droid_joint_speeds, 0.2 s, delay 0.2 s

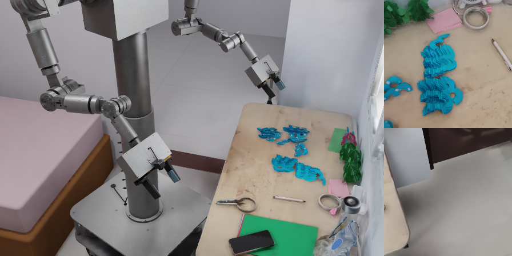R joints 109 -89 71 79 -9 -52 -158, 529 -395 443, 73 1 -68, 2 -100 1, 82. L joints -79 -91 106 -100 21 45 -24, 476 399 396, 73 0 -68, 2 -100 1, 81. Torso joints 356. Base. Camera 1176 -1106 1307, -50 65 -56, 79 61 0

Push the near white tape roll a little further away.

[0.00, 0.00, 0.00, 0.00, 0.00, 0.00, 0.00, 0.00, 0.00, 0.00, 0.00, 0.00, 0.00, 0.00, 0.00, 0.00, 0.000, 0.045, -0.003, -0.10]
